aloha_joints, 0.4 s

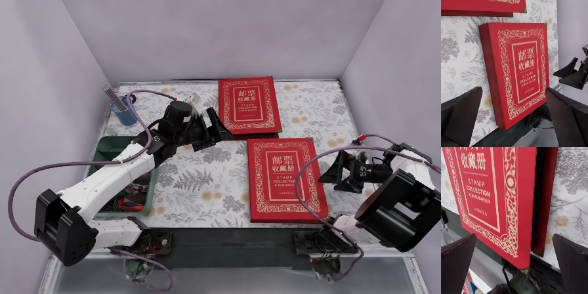R joints -43 80 48 -68 -43 -37, 176 -331 106, 37 59 -72, -3 -76 -65, 93. L joints -35 74 59 -18 12 -49, 281 36 227, 56 -64 -54, -11 -70 71, 81. Camera -128 21 852, 52 2 -86, 0 -100 -2
[-0.605, 1.299, 1.028, -0.314, 0.217, -0.857, 0.87, -0.750, 1.403, 0.839, -1.195, -0.755, -0.646, 1.00]

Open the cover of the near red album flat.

[-0.588, 1.261, 1.028, -0.267, 0.140, -1.015, 0.87, -0.758, 1.441, 0.775, -1.100, -0.797, -0.668, 1.00]
